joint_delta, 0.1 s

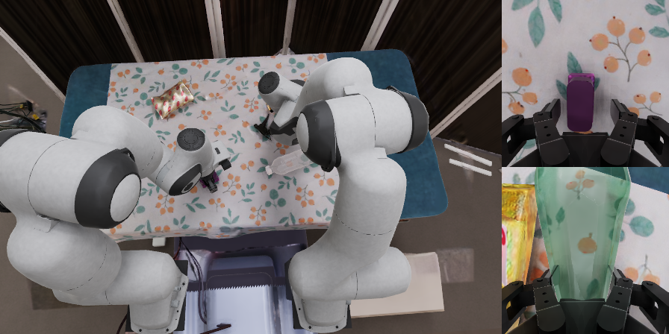R joints 2 30 5 -124 -55 148 78, 562 -223 29, 16 -38 -91, -92 -39 0, 56. L joints 0 8 -19 -163 20 170 -22, 327 105 37, 2 1 -100, -88 -47 -2, 60. Camera -31 -43 1077, 36 0 -93, -2 -100 -1

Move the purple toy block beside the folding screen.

R500500500500500500500460 L496531512521517502495499
